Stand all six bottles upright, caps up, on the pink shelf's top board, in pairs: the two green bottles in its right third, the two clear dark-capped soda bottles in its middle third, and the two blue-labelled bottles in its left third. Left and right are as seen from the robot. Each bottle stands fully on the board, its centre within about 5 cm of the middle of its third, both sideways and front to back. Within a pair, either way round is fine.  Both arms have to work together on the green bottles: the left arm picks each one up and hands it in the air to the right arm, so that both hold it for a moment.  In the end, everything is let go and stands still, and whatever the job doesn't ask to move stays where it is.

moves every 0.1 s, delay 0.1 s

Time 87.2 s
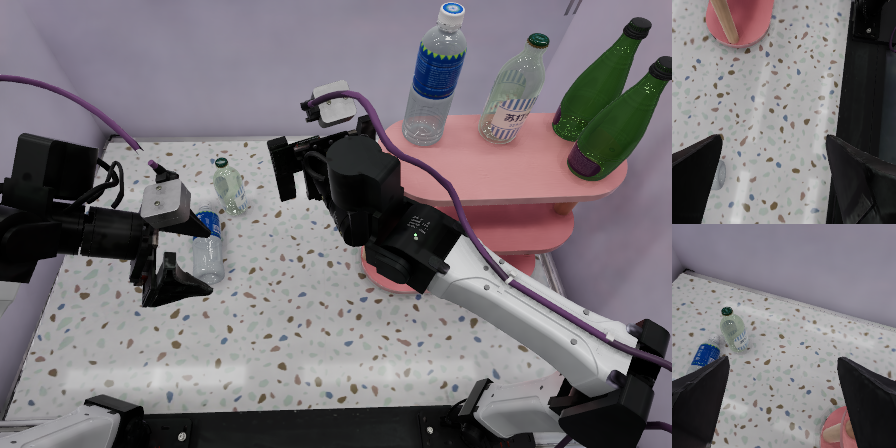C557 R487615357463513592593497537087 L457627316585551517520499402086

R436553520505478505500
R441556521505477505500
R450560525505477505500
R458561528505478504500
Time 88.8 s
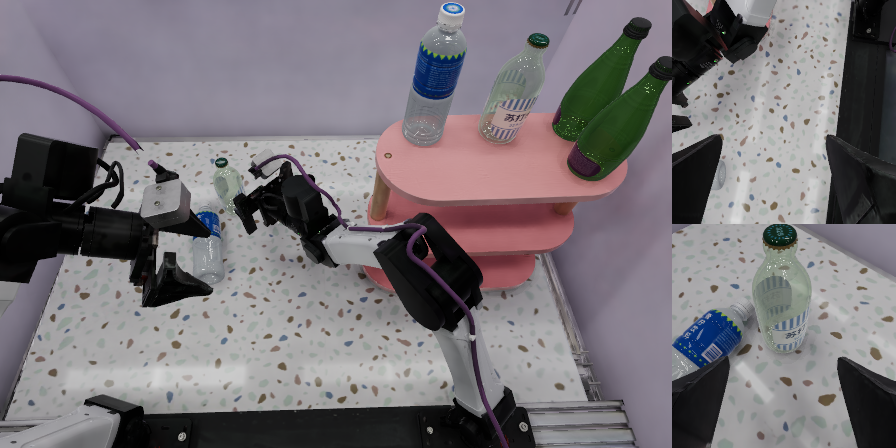C557 R454679384428519567568501573087 L457627316585551517520499402086

R497495501
R498496501
R498496501
R498497501
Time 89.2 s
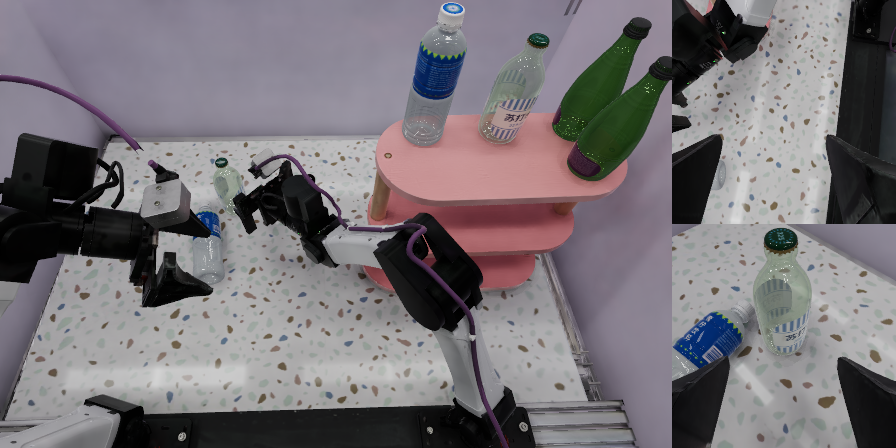C557 R454679384428518567568500573087 L457627316585551517520499402086

R499499501
hold
hold
hold
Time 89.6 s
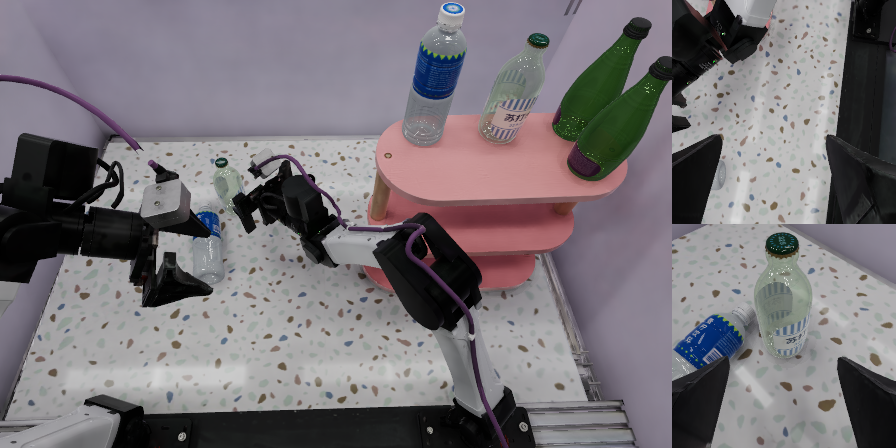C557 R453678385428517567568500573087 L457627316585551517520499402086

hold
R494508506499501500500
R488518512
R477533523497501498500
R470545529496501497500
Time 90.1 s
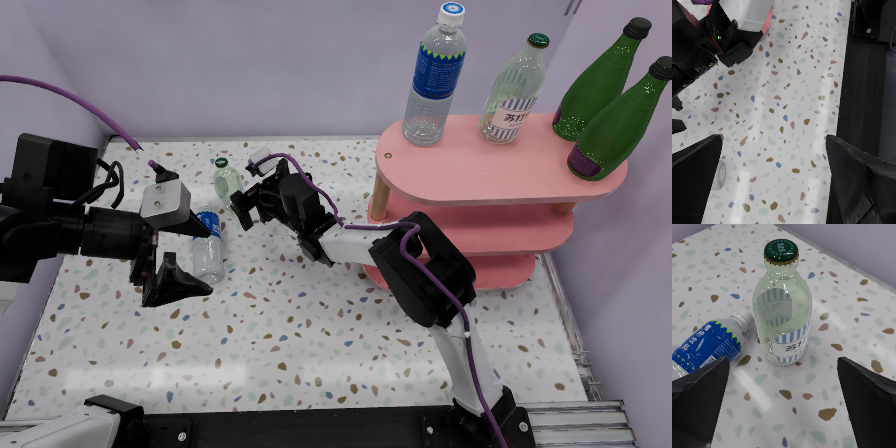C557 R451680387427515567568500573087 L457627316585551517520499402086

R467543530496501497500
R469539526495500496500
R475527518495500496500
R478517515496500497500
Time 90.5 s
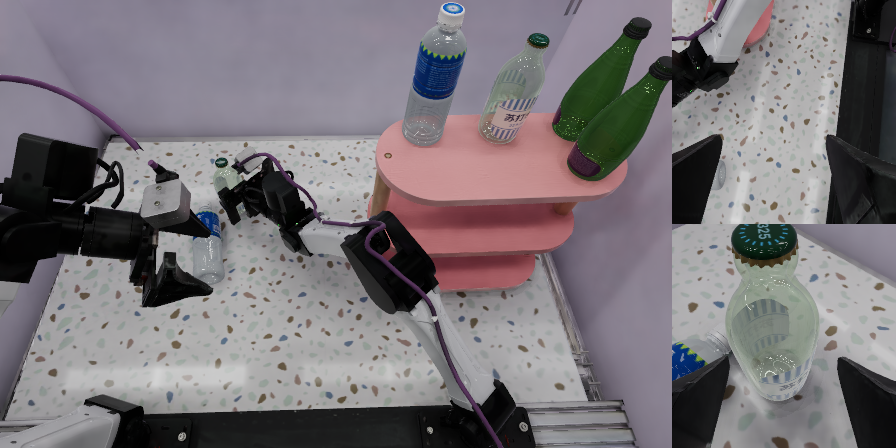C557 R441691399428515567568500573087 L457627316585551517520499402086

R483509509497501498500
R486507506498501499500
R492510500497501498500
R495513496497500497500
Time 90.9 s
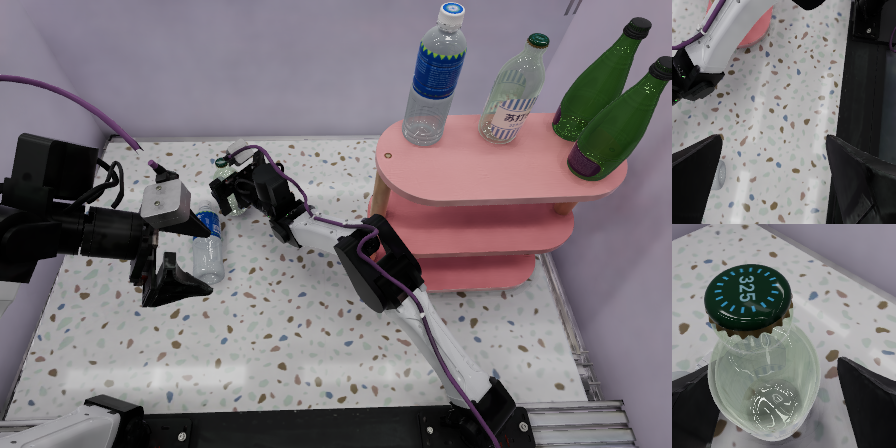C557 R436690404427513568568500573087 L457627316585551517520499402086

R497513494496500497500
R497511494496500497500
R497511494496500497500
R497511494496501497500
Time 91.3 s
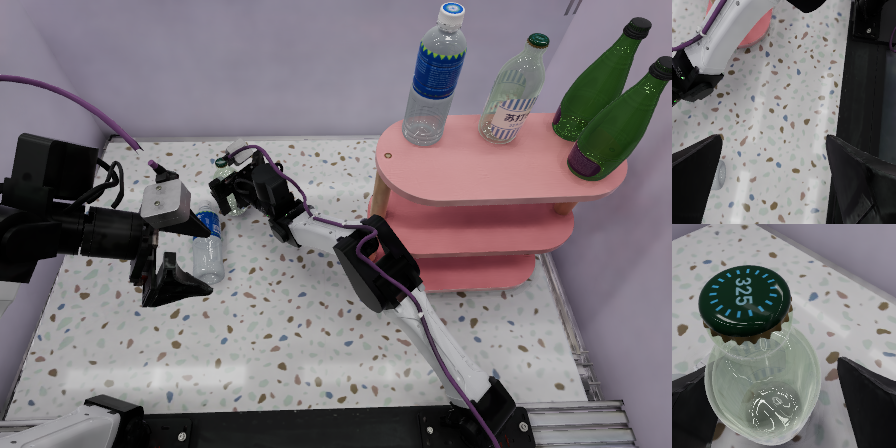C557 R435691404427513567568500573087 L457627316585551517520499402086

R497510494497500498500
R497507495
R498504496
R500503499
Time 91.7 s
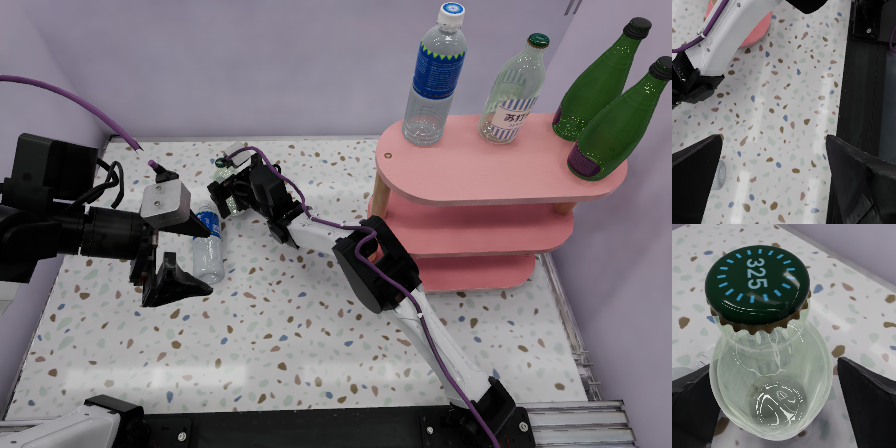C557 R435693403427516567568500574087 L457627316585551517520499402086

hold
R502501501
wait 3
R501501500500501500460
R501501500500501500460
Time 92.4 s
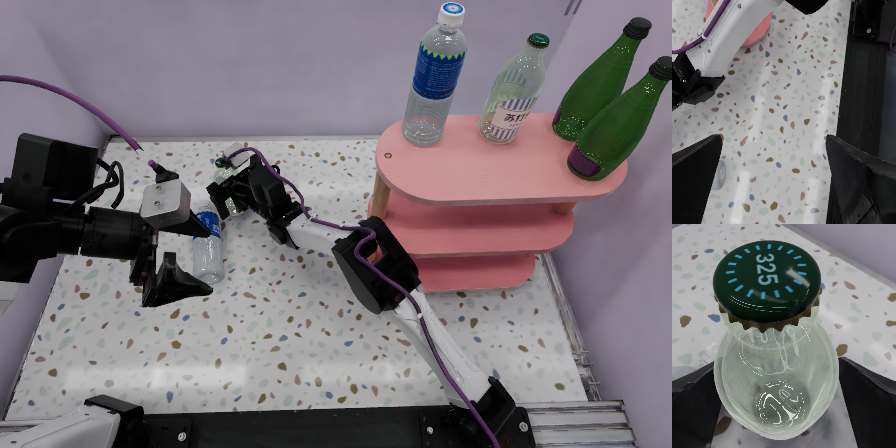C557 R435693403428517567568500573077 L457627316585551517520499402086

R501501500500500500460
R501501501500500500460
R501501500500500500460
R500501499500500500460
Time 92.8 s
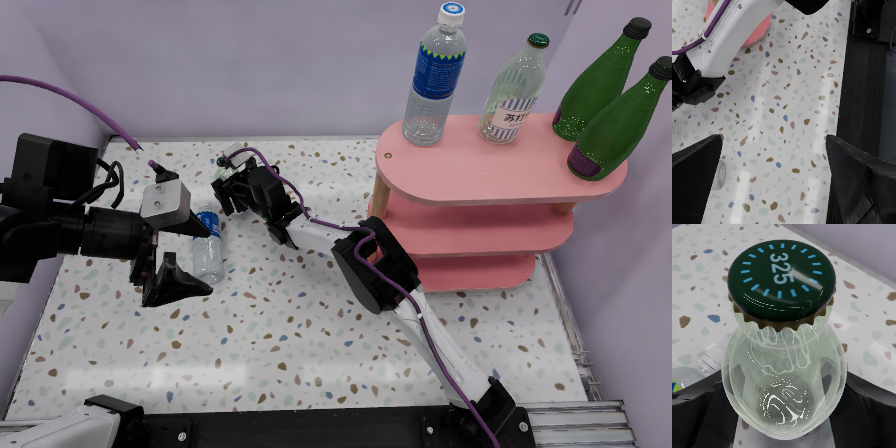C557 R435693403428517567568500573059 L457627316585551517520499402086

R498472502503500502490 L497504509499493501500
R497443505506500505490 L493507518498485502500
R502406504510502509490 L488514527496477504500
R506368502514504513490 L484520533493471505500
